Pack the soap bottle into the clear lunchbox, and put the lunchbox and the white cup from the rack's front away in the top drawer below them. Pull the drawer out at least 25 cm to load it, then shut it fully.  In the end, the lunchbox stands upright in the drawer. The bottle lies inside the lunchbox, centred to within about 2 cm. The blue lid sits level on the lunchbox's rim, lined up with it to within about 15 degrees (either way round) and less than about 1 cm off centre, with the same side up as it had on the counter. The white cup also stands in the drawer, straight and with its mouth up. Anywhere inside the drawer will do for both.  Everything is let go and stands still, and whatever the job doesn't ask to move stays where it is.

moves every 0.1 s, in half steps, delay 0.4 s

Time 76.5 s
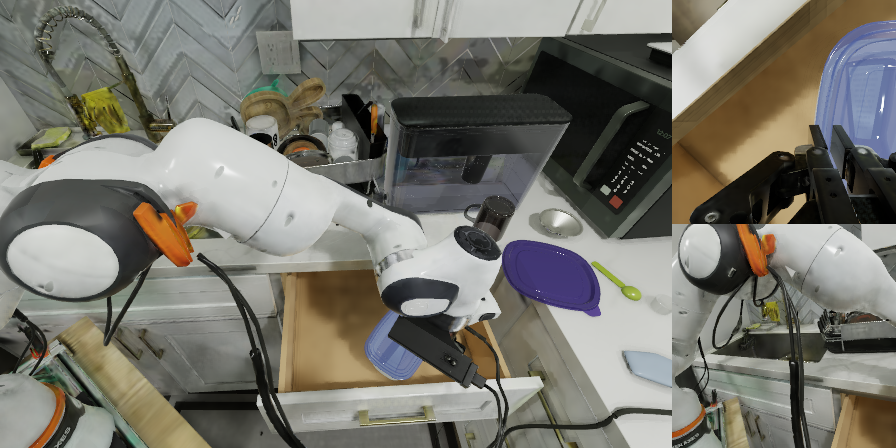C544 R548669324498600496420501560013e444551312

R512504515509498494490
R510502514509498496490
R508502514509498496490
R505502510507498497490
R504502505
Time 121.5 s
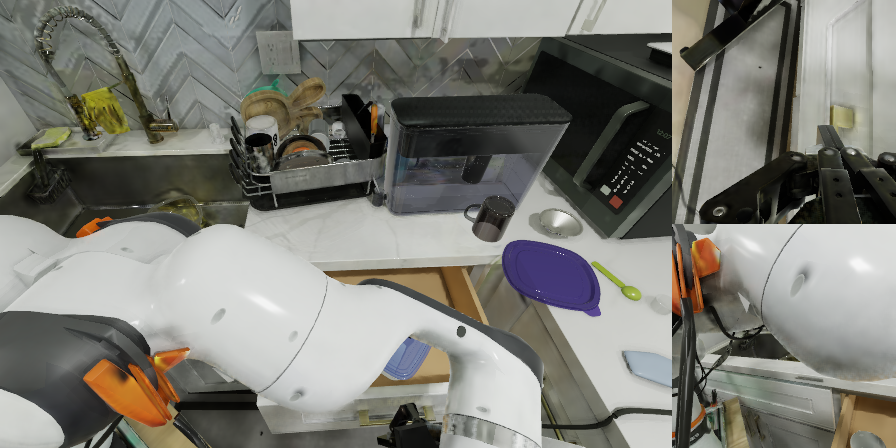C544 R523670285448581529488460591000e454560288

R517512593507506493500
R515506594506506494500
R512506613506508494500
R510504624506510494500
R506504631506510494500
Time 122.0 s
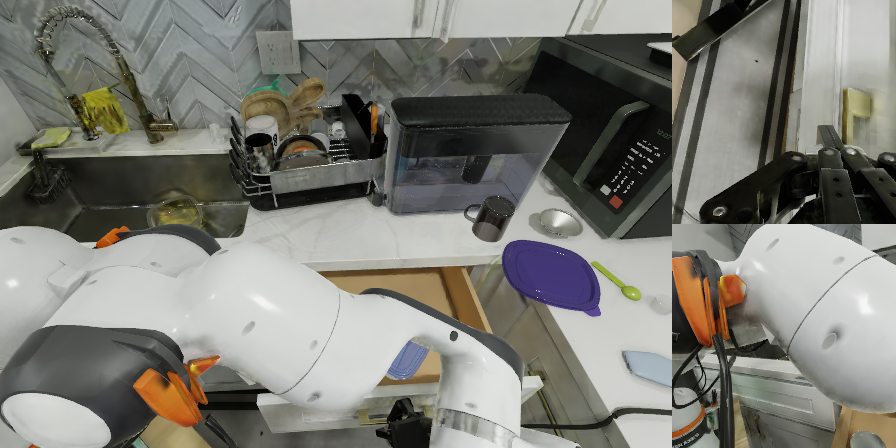C544 R523678290448580529486458590000e456565289

R502502633505510496500
R500500632505510496500
R499498631505510496500
R498496628505510496500
R497494626505510496500
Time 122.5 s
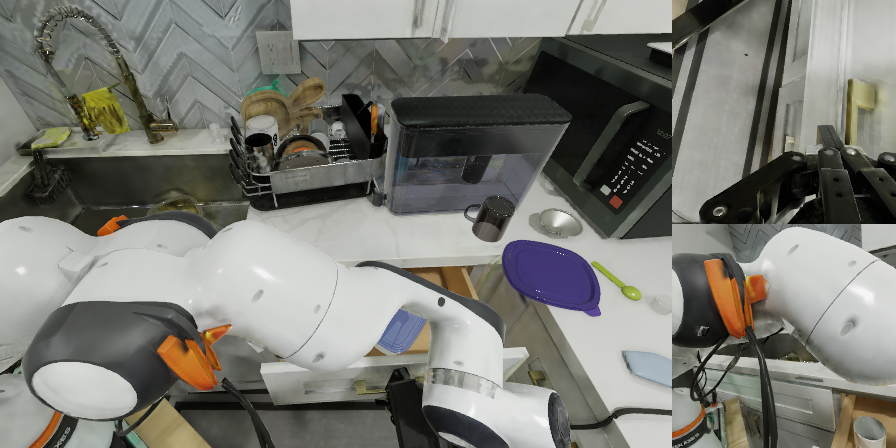C544 R524679306449581529484458589000e456565295

R497492626507510497500
R497492626507510497500
R497492626507510497500
R499492622507510497500
R500492618507510497500
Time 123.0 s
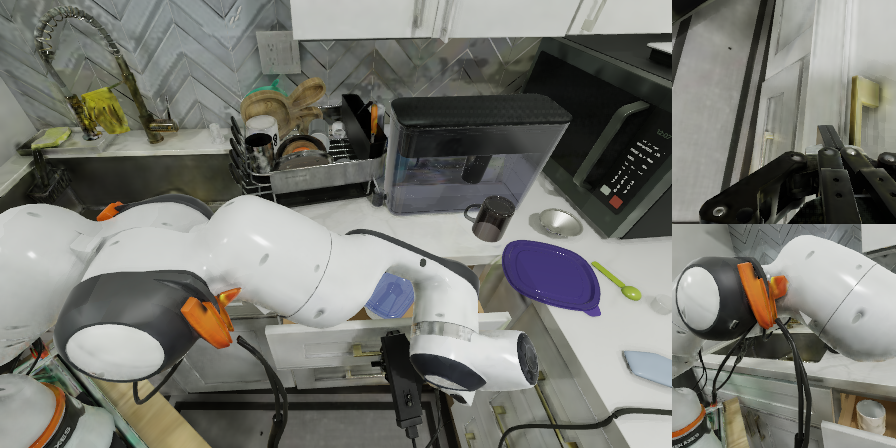C544 R524680325449581528484458589000e455565302

R502492607507510497500
R503494594506510499500
R507494572506508499500
R510498563507508497500
R510500556507508497500
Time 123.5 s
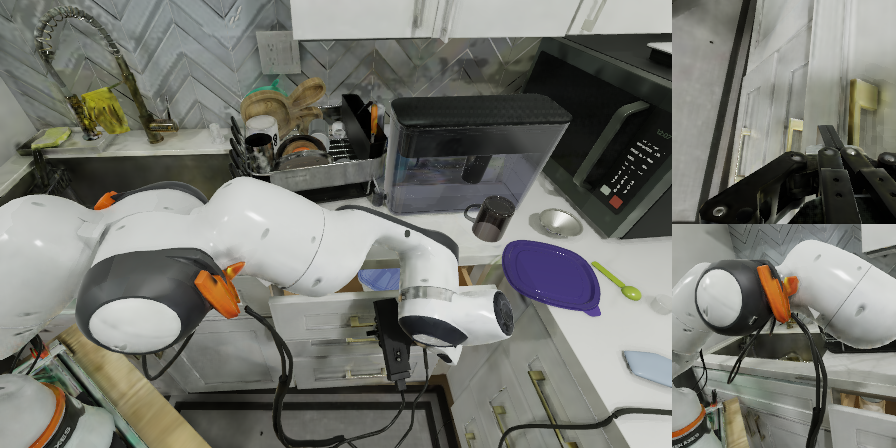C544 R522680343450581529484458590000e453566308

R512502552507510497500
R511502551506510499500
R511502547506510499500
R512502550506510499500
R512502550507510497500
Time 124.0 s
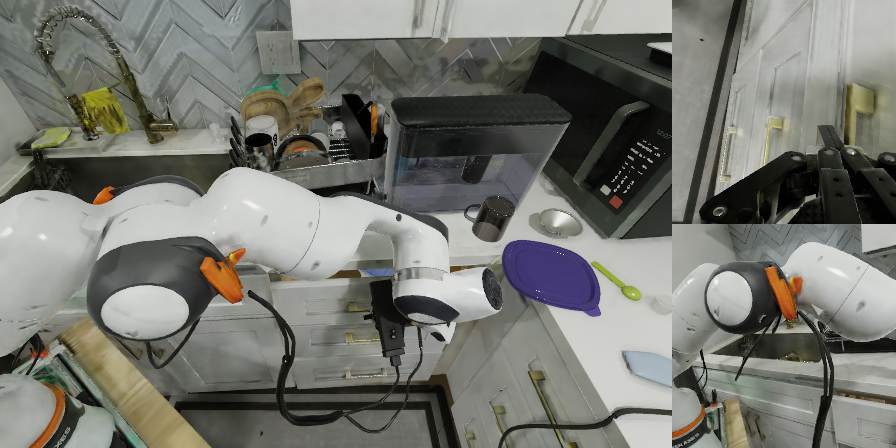C544 R521679352450582528484459590000e452566311

R512502552507510497500
R512502550507508497500
R512502545507508497500
R512502541506508499500
R511502535506510499500
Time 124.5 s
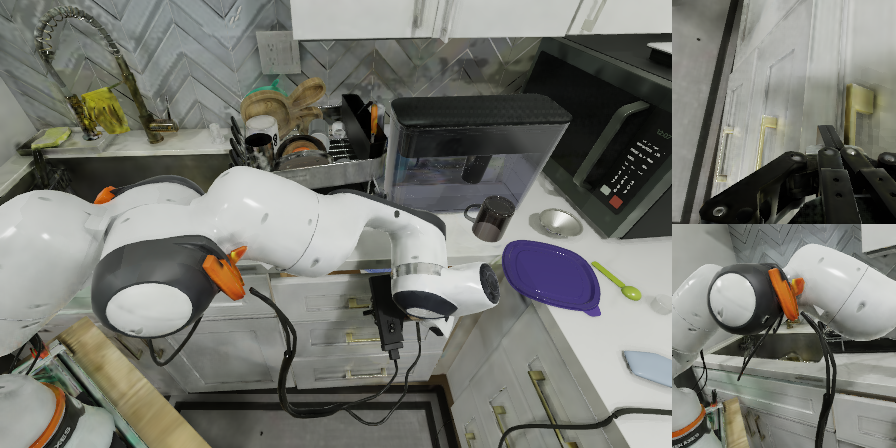C544 R521679354450582529484459590000e452567312

R510500532506510499500e505506492
R510500532507510500500
R511500528506508499500
R509500520506506499500
R508500510
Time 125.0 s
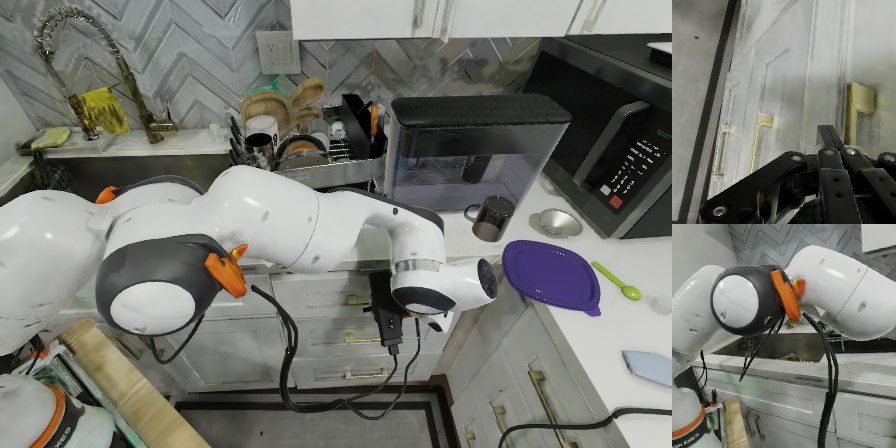C544 R521679356450582528484459590000e452567313

R505500510
R502498508
R500496507
R499494506
R499492506
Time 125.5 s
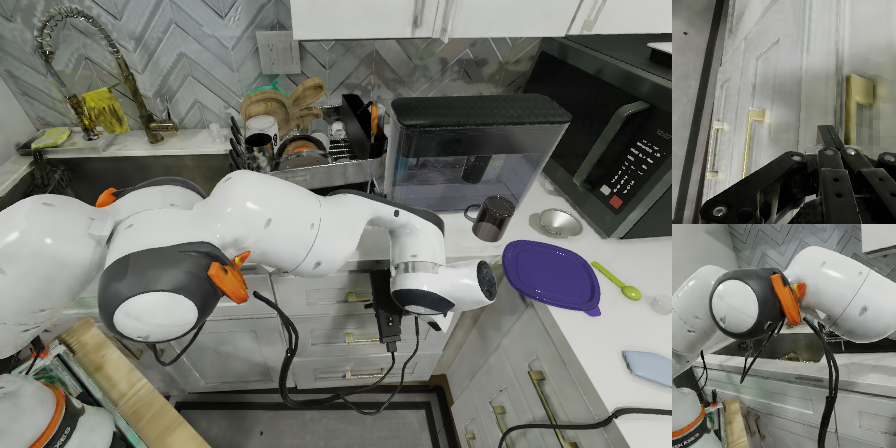C544 R522680359451581532487457589000e453568311

R499492506
R499492506
R499492506
R499492506
R499492506
R499488483
R501484461
R500474432500498500540
R500466406500498500540
R492464396500496500540
R482448373499494502540
R471434357498494503540
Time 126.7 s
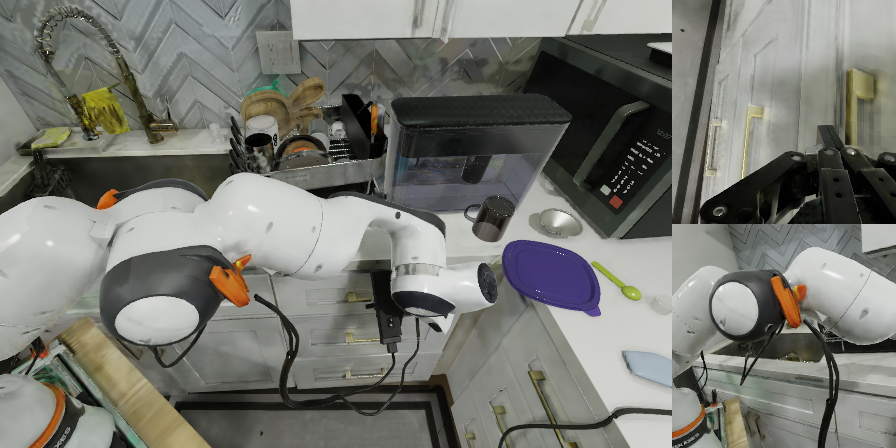C544 R523680359452581533488456589002e453568310

R465428356495492504540
R459426361495492504540
R456444393494490506539
R454466422494490506530
R454484445492490505520
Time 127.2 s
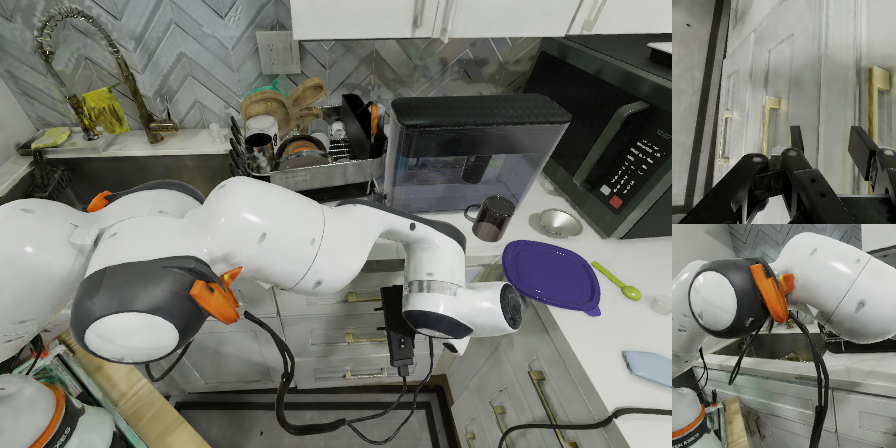C544 R528674346454581537490454588045e453564305

R456494454492490505512
R457496455492490505500
R460496454492490505500
R466494460493492503500
R473494471496496502500
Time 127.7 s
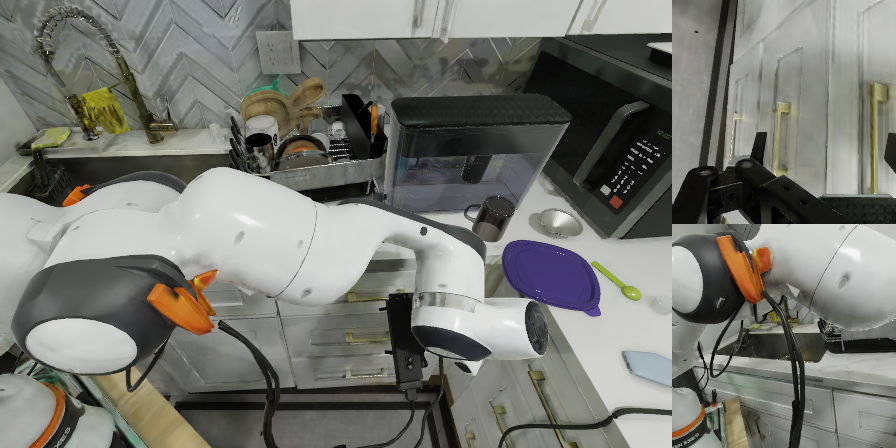C544 R528666336454581538490453588086e452558301

R479498485
R487502494
R494506499
R501508503
R506506501
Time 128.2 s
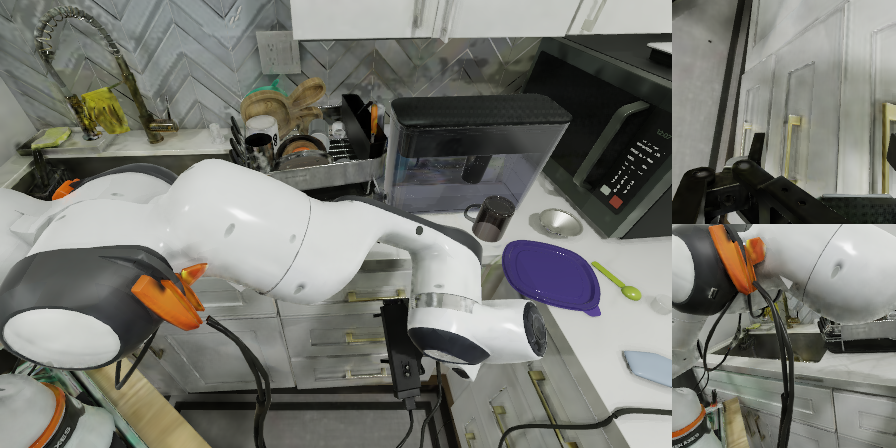C544 R524665331452581533487456589088e450555301

R509504501
R509504501
R509504501
R509504501
R509504501
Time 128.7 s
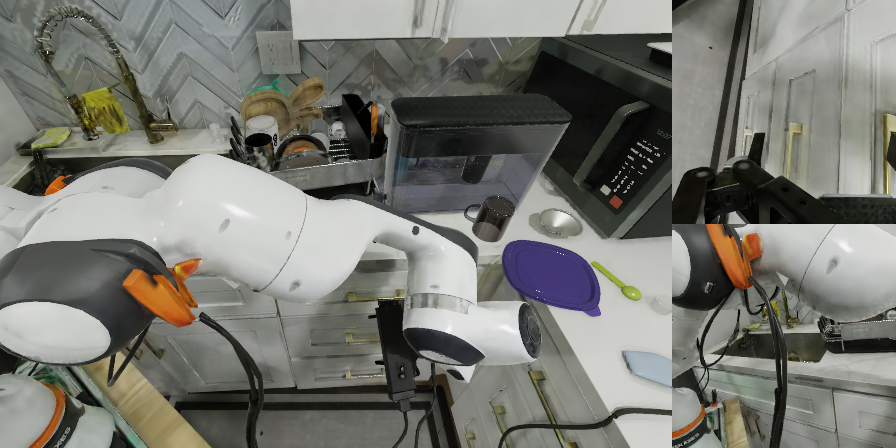C544 R522665331451581533487456589088e449553301

R509504501
R508504503
R506504501
R506502501
R503504502
R503504502
R502504501
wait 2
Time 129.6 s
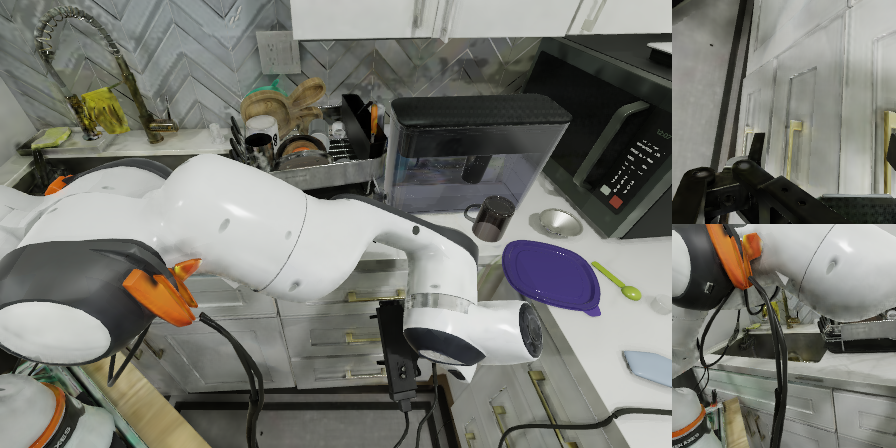C544 R522665331452581533487456589088e449554301

hold
hold
hold
hold
hold
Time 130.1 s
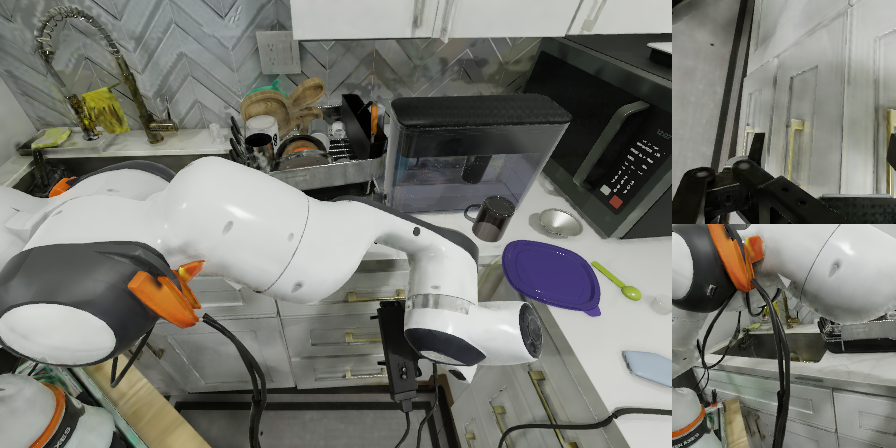C544 R523666331452581533487456589088e450554301

hold
hold
hold
hold
hold
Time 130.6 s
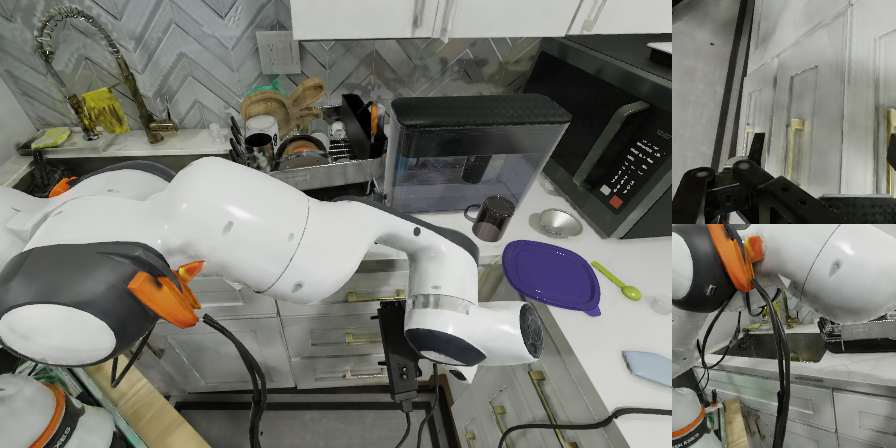C544 R523666331452581533487456589088e450554301

hold
hold
hold
hold
hold
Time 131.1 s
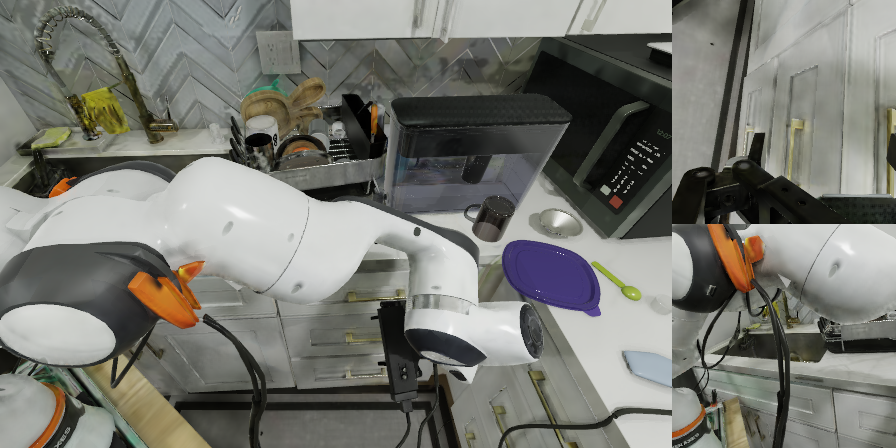C544 R523666330452581533487456589088e450554301

done
